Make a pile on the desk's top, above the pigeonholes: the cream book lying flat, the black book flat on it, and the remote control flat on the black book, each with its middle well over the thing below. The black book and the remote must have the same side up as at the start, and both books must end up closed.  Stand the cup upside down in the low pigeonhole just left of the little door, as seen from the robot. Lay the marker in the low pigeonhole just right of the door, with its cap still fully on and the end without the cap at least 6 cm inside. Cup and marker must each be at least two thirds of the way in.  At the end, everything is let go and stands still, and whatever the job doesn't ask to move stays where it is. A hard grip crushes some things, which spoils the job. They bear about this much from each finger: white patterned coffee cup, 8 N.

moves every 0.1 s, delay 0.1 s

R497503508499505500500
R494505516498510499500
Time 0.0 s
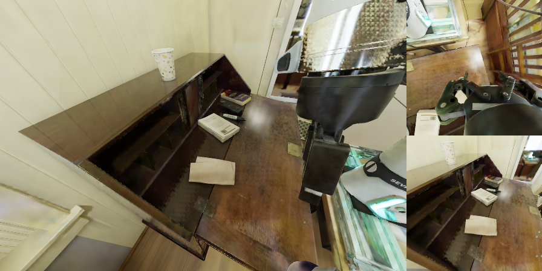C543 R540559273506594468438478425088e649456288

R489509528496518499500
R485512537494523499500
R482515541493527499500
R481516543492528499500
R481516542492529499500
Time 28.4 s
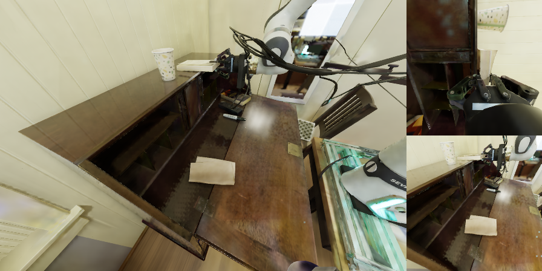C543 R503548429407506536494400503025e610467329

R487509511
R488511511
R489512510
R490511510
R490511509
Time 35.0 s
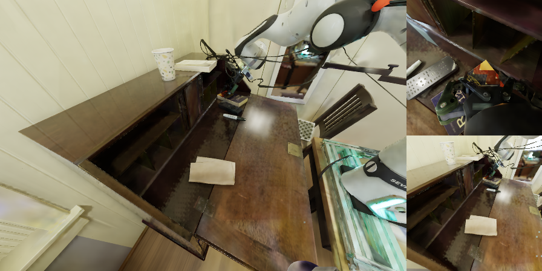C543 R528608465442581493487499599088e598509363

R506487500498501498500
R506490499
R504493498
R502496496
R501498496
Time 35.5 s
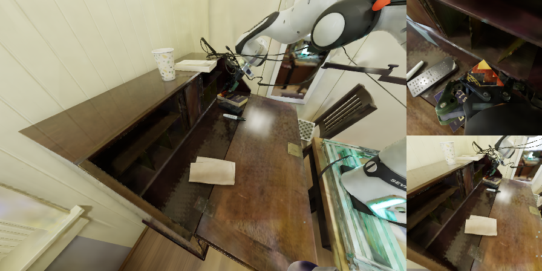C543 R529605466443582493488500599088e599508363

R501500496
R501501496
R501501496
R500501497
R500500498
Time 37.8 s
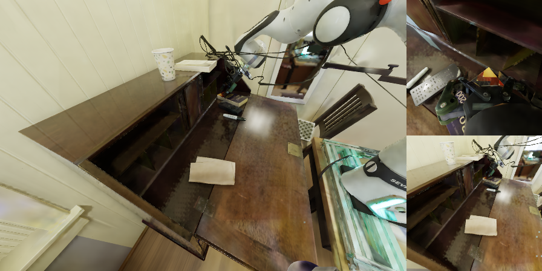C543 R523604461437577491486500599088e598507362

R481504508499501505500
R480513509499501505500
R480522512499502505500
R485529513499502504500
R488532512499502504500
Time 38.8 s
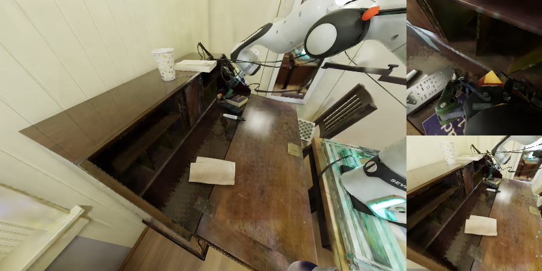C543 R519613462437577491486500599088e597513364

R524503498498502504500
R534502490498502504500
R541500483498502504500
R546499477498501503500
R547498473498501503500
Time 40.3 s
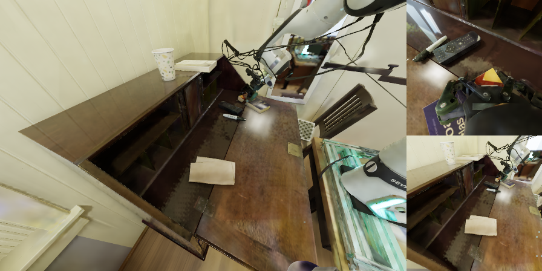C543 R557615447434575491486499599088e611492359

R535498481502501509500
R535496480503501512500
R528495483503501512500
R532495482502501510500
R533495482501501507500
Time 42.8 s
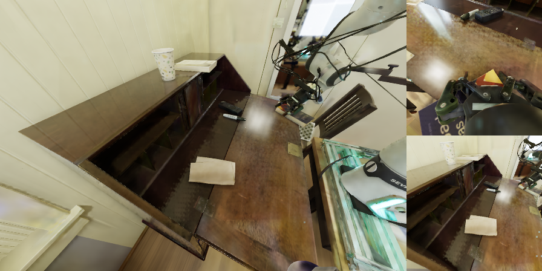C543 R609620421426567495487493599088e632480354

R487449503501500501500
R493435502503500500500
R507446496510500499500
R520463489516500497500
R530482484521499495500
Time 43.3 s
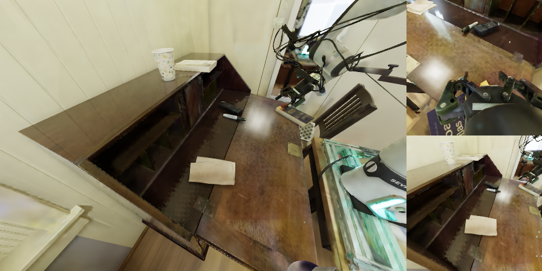C543 R610605420427569501485483597088e633472345

R534494481524499495500
R533497484525499495500
R533497487526500496500
R534495489527500496500
R535493491528500496500
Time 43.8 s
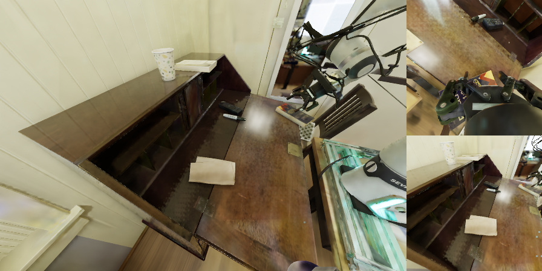C543 R621607412432571517480459589088e636466336

R536493492528499495500
R537492493528499495500
R537492494529499495500
R537492495529500495500
R537492495529500495500
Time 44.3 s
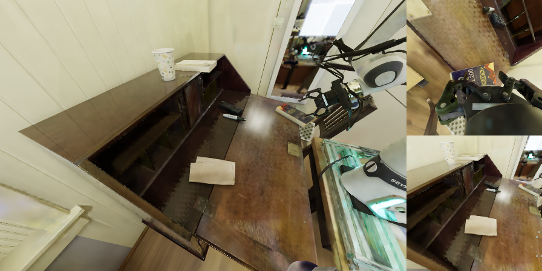C543 R634609405436567538474435571088e640464332

R537492495529499496500
R536497497527499496500
R534502500524500497500
R530507503520501497500
R523509507514501498500
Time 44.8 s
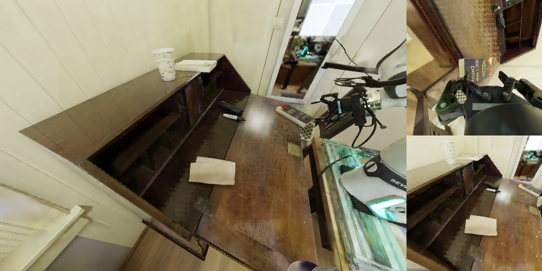C543 R645609398438556556468418547088e645464332

R518512510509500499500
R514513512506500499500
R513512515505501500500
R514512516505501500500
R514511517504501500500
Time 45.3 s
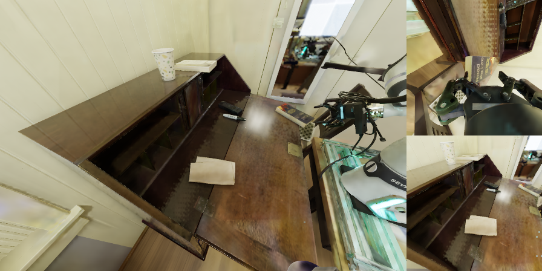C543 R647613396438554557467416543088e648468337

R515511516504501500500
R515511517504502500500
R514509517504502500500
R513507517504502500500
R512504517503501501500
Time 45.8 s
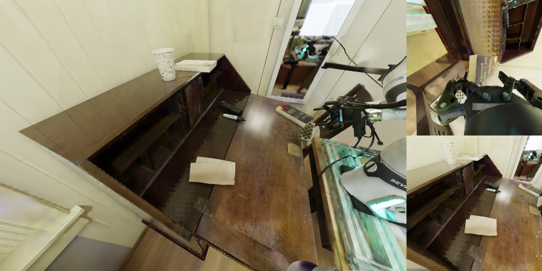C543 R648616396439554558466416543088e648470340

R511502517503501501500
R511501517503501501500
R510501517503501501500
R509501515
R505502510
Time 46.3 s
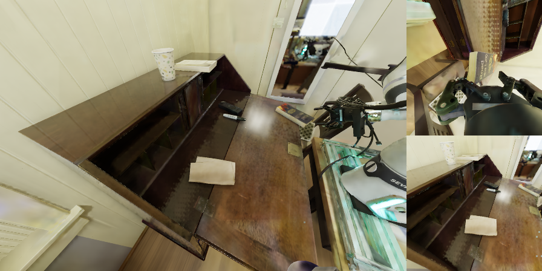C543 R650616399439552559467415541088e649471342

R501502505
R499502502
hold
hold
R500498499
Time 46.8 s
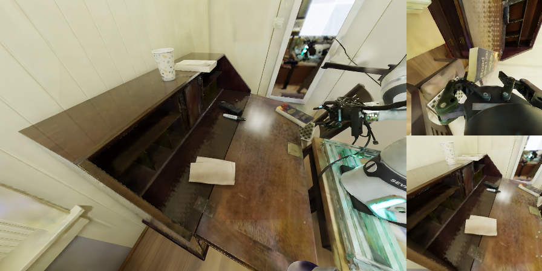C543 R651618401439552560468415541088e650473344

R500498499
R500498499
R500498499
R500498499
R500498499
R500498499
R495506498500504500500
R490514497500507500500
R485519500499506500500
R481523503499504500500
R482523508
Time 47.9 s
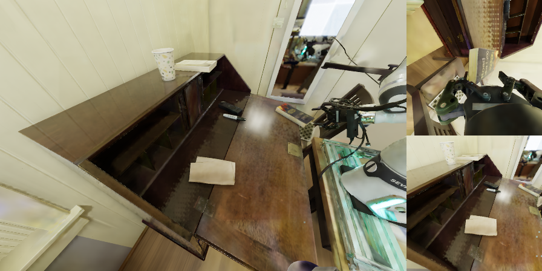C543 R647620402443551565471414542088e649474346

R485521510
R487518510
R492515509
R493514508
R493514508
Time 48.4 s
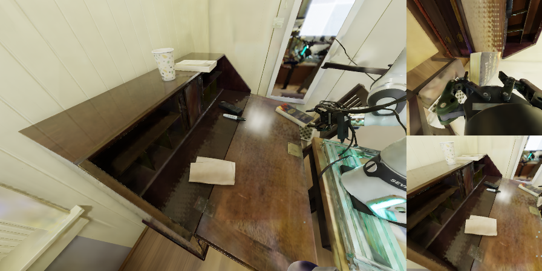C543 R644623405444550565472414542088e648476349

R492515508498498499500
R491515508498498499500
R491515508498498499500
R492514506498498499500
R494512504498498499500
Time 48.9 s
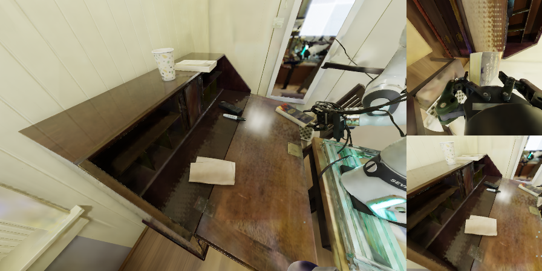C543 R642625407443550565472414542088e648478351

R496511503
R497509502
R497509502
R497508501
R498508501
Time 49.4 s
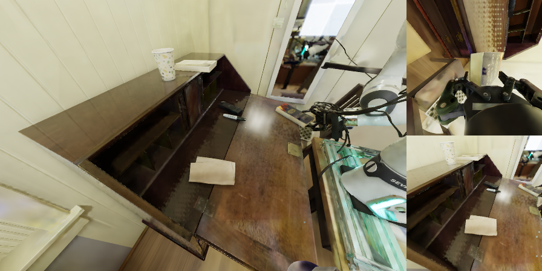C543 R641626407443551564471414542088e647479352

R499507500
R501504500
R502502500
R502500499
R502499499
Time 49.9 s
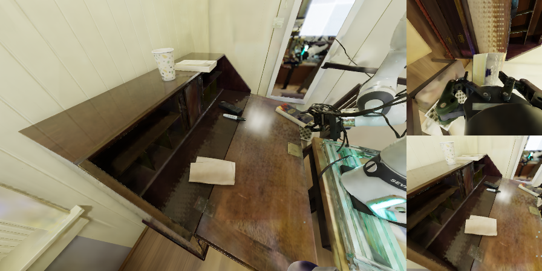C543 R641628408442552563470415543088e646480353

R501498499
R501498499
R500498500
R500498500
R499498500
R499498500
R499498500
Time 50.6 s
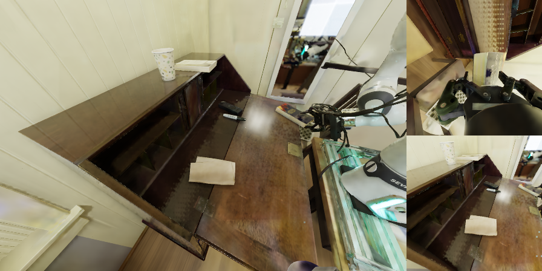C543 R641628407443552563470415543088e646480353

R501489499501501502460
R502480499503501504460
R503472499505501506460
R502465497506501507460
R501461495507500508460
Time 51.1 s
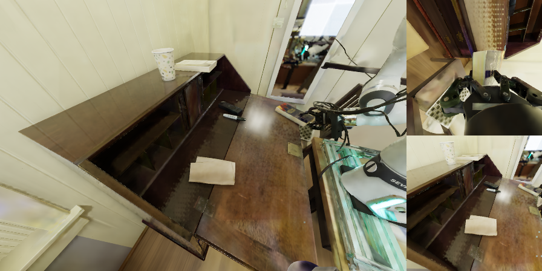C543 R643623409443548566474413541055e647478351

R500459494507499509460
R500460493507499509460
R499461493507499508460
R498462493506499507460
R497462493505499507460
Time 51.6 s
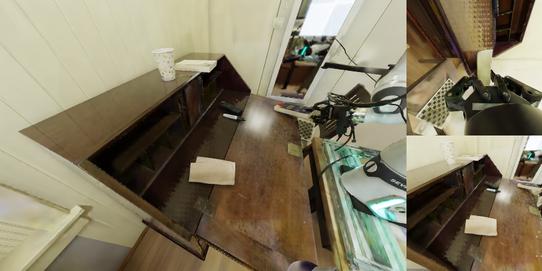C543 R644612409440538570482408534036e648473344

R492453495504499506463
R486444498503499504466
R476432500503498503468
R467422503503496503469
R471435501503496502469
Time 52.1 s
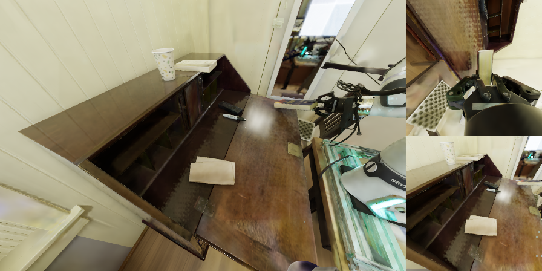C543 R639596412438534570485407533031e646465332

R461436499504494503490
R453440496505492503490
R441442495506488504490
R433442495506486504490
R430442495507485504490
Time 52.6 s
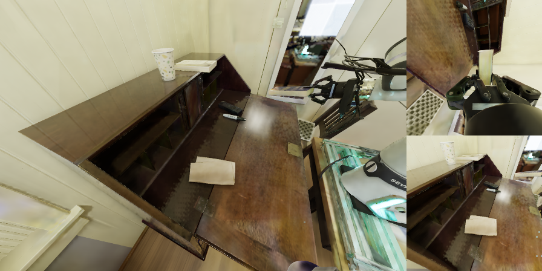C543 R620577413429528565487404526031e642458314

R430443495507485504490
R432444496507485504490
R433444497508486504490
R434445498508486504490
R435444501508487505490
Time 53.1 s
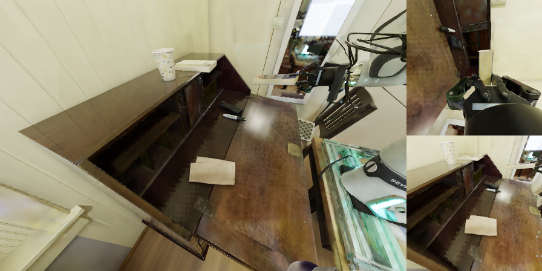C543 R597562412418520553488402518031e639456304

R435444503508487505490
R435443505508487505490
R434444506508487505490
R433445507508487505490
R439454509507489505490
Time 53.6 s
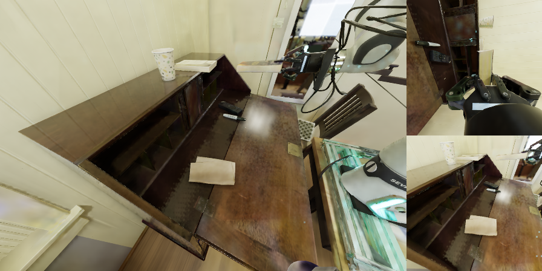C543 R570544411408511538491401508031e637455300

R445462510506491504490
R450470511504493504490
R464480512503495503490
R463487515503497502490
R460491518503497502490
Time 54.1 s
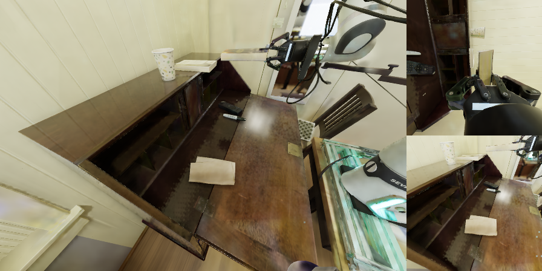C543 R555535412405507531494400504031e634455302

R454492520503497501490
R461493518503498501490
R459497520503499501490
R458499521503499501490
R453501523503499501490
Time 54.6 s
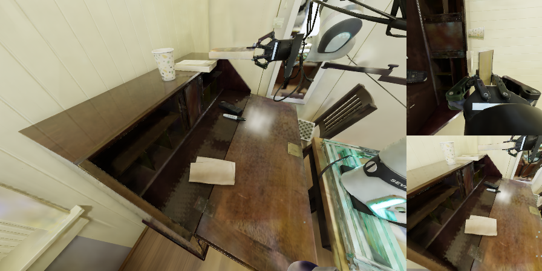C543 R539535416404506529496400505031e630456309

R461501520504499500490
R459502522504500500490
R458502523504500500490
R454502524504501501490
R461501521504500501490
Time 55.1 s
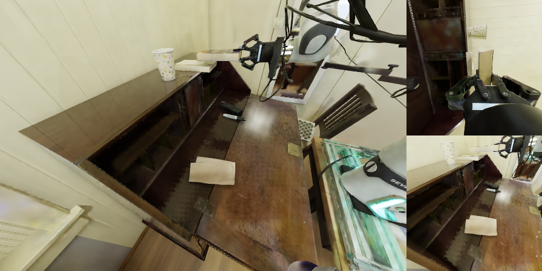C543 R525537420404506528495400505031e624459316

R462501521504500501490
R467501520504500501490
R470500520504501501490
R472499519504501501490
R479498516504500501490
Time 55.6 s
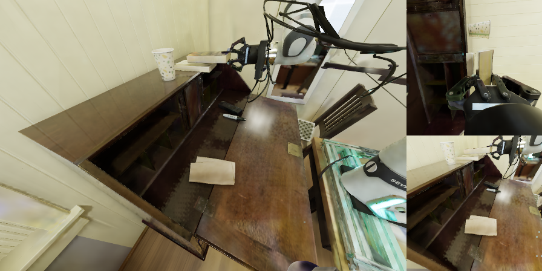C543 R516539423404506528495400505031e620461322

R483499514504500501490
R487501513504500501490
R489502512504501501490
R490501511504501501490
R492501510504501501490
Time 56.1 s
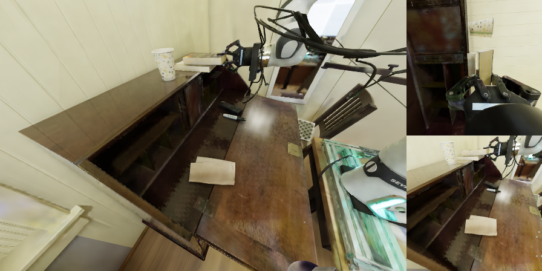C543 R512541424404506528495400504031e617463325

R493502509504500501490
R494503509504500501490
R495502509503500501490
R495501508503500501490
R496501508503500501490
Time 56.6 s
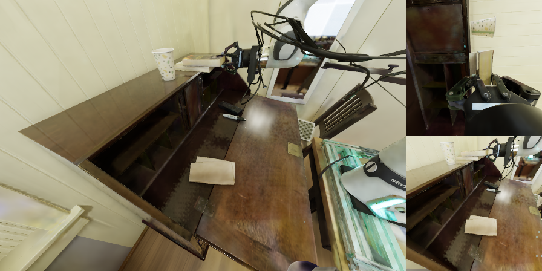C543 R511542425404506528495400504031e616464326

R496501507503500501490
R496501507503500501490
R496501507503500501490
R497501506
R498500505
R500500503
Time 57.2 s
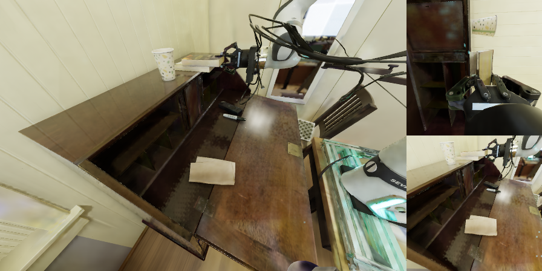C543 R510543426404505528495400502031e616464328

R501500502
R502500501
R502499500
R502499500
R502499500
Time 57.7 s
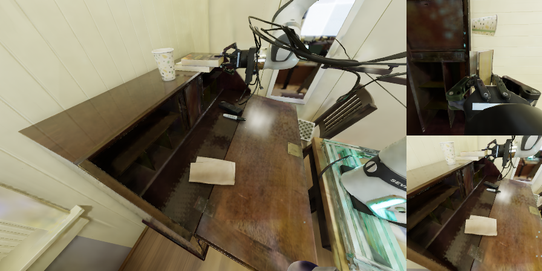C543 R510543427404504528496400501031e615465328

R502499500
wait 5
R500499499500500500540
R500499499500500500540
R509499496500500500540
R517499493500500500530
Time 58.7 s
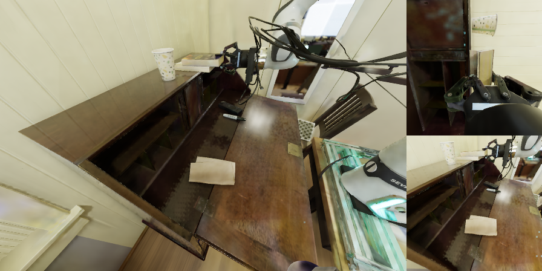C543 R511543428404504529496400501054e616464328

R522502489500501500521
R525504485500502501511
R523505482
R520505483500503501500
R515503485
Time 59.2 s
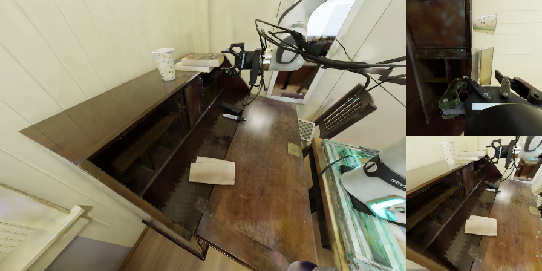C543 R517545426405503532497400500070e618463327

R511503486500502501500
R508503487500503501500
R507505488500503502500
R506506487500503502500
R505507486500503502500
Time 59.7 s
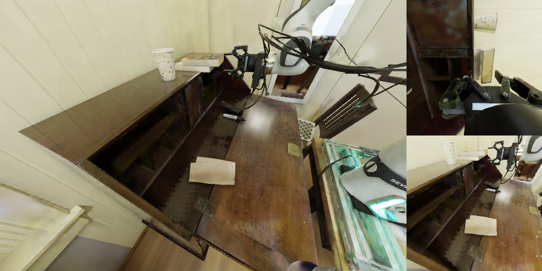C543 R520546424407501536498400500070e618462325

R503505487521502493500
R501502488541500484500
R500500489557499477500
R500498491564499474500
R500498492568500472500
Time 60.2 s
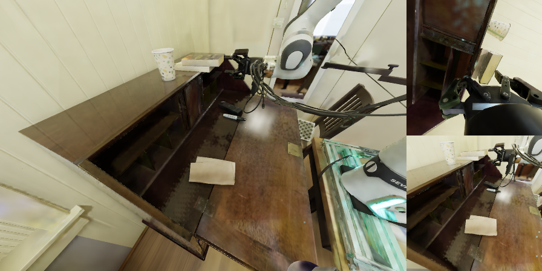C543 R520548423407500537481413454070e618462325

R500499492569500471500
R500500492570500471500
R501501492570500470500
R501501492550500478500
R501501492529500486500
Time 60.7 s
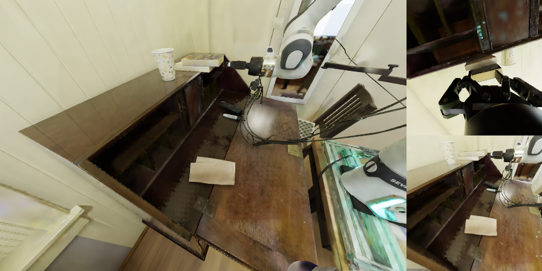C543 R520547423407499538462491408070e618462324

R501501492513500493500
R501501492506500496500
R501501492502500497500
R501501492
R501501493
